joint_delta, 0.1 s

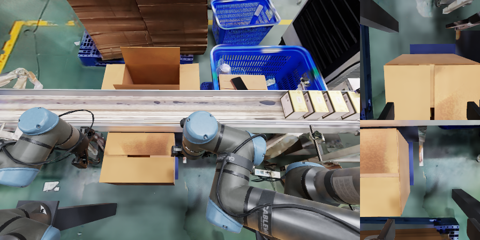R joints -18 -85 -128 -56 91 72, 244 -143 122, 1 0 -100, 0 -100 0, 88. L joints -105 -78 -140 -53 88 -106, 267 260 87, -1 0 -100, 100 1 -1, 88. Camera 99 -99 802, 40 0 -92, 1 -100 0

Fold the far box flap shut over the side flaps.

R500500500500500500501 L526556503443501530500
